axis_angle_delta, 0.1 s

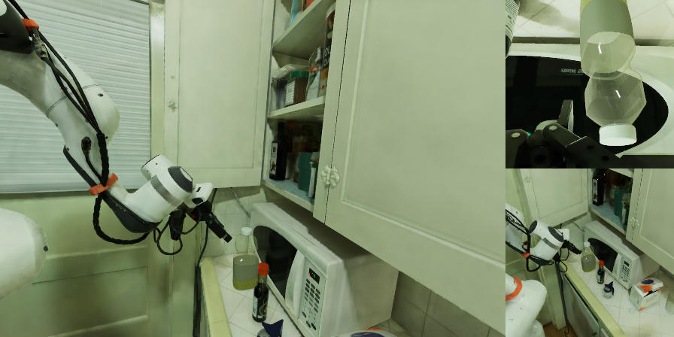R 550 172 204, 64 -24 -73, 35 94 1, 88. Camera 134 -337 525, 71 69 -12, 70 -71 7

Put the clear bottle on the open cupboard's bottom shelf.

position: 3.0 -1.5 -2.1; rotation: -0.48 -0.86 -0.17 3.4
